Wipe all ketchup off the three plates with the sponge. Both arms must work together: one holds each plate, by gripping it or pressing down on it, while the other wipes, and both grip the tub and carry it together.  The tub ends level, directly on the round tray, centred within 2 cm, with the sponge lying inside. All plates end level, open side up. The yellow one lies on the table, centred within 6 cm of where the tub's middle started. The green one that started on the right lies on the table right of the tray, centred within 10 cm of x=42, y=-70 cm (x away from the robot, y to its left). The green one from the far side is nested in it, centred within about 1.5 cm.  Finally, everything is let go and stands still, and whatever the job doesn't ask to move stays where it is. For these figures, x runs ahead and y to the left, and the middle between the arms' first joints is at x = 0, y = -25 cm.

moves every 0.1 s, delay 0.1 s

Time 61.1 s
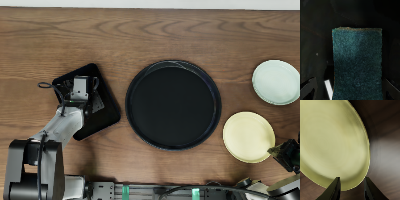C571 R599710270464590523565543437026 L435718319483591537589498545070

R483466514504494493500 L501441517511500500500
R460478520506490493500 L495445510507500497500
R444486525507488494500 L489449504504501495500
R429494525507488496500 L477461495497502489500
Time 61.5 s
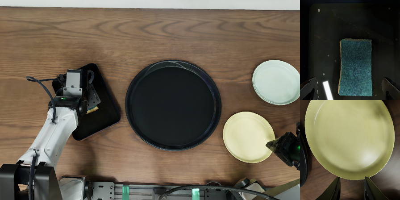C571 R591700275467591524575541448026 L433705319483591539588496547070

R425498525505489498500 L469471488491506484500
R423498523504492499500 L466480483487508481500
R424499522503494499500 L468486484486512479500
R428500520501496497500 L479490491491513482500
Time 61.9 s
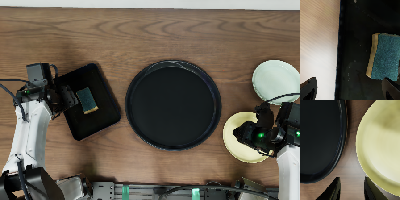C571 R564699285465590526588541475026 L419700310496598521584492554070

R432502519500498496500 L485490499496513486500
R435503521501498494500 L496488506501512492500
R436500526503498492500 L500488509504509496500
R435493533507496492500 L503489509505507498500
